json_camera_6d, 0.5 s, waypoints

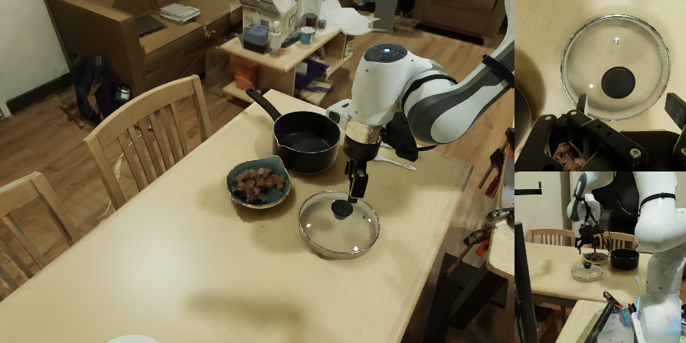R 219 38 904, -1 72 70, -9 69 -71, 88. Camera 800, 2 -72 -69
{"arm": {"position": [0.219, 0.038, 0.904], "rotation": [0.995, 0.073, -0.060, -0.094, 0.693, -0.715], "gripper": 0.088}}

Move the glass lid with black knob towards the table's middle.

{"arm": {"position": [0.213, 0.076, 0.940], "rotation": [0.996, 0.072, -0.056, -0.091, 0.693, -0.715], "gripper": 0.088}}
